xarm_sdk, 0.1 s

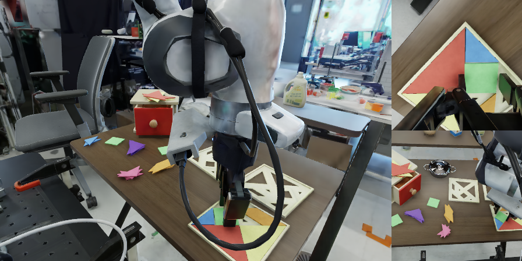R 518 -172 18, -1 0 -100, 67 74 0, 48. Camera 249 -348 318, 65 64 -41, 71 -70 4
arm.set_servo_cartesian([517.8, -172.3, 18.4, -179.8, -0.2, 137.6])
arm.set_gripper_position(455)

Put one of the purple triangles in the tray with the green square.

arm.set_servo_cartesian([517.2, -161.0, 36.7, -179.8, -0.3, 135.3])
arm.set_gripper_position(585)
